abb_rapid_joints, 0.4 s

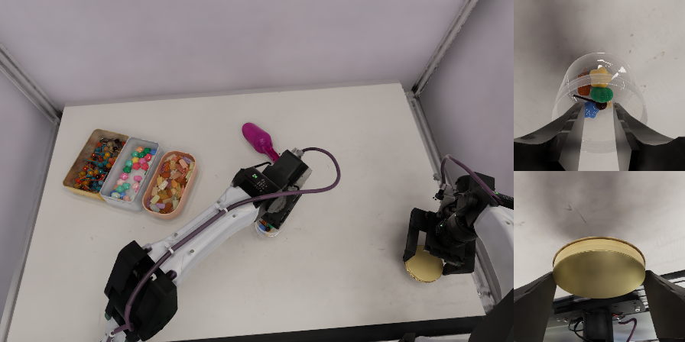R joints -26 90 59 -60 1 -1, 200 -404 60, -1 1 -100, -43 -91 0, 84. L joints -48 133 116 -52 -3 -6, 339 -62 56, 24 -21 -95, -66 -75 0, 29. Camera 71 -19 826, 46 -2 -89, -8 -100 -2
T_ROB_R: MoveAbsJ [-25.6,90.2,58.9,-59.8,1.2,-1.4], vmax, fine, tool0;
T_ROB_R: g_MoveTo 84.1;
T_ROB_L: MoveAbsJ [-48.0,132.9,116.5,-51.8,-2.7,-5.6], vmax, fine, tool0;
T_ROB_L: g_MoveTo 29.1;

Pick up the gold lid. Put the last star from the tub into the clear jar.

T_ROB_R: MoveAbsJ [-20.5,89.8,63.0,-64.5,1.3,3.6], vmax, fine, tool0;
T_ROB_R: g_MoveTo 43.1;
T_ROB_L: MoveAbsJ [-54.5,113.3,94.7,-34.6,-18.7,-15.0], vmax, fine, tool0;
T_ROB_L: g_MoveTo 28.3;
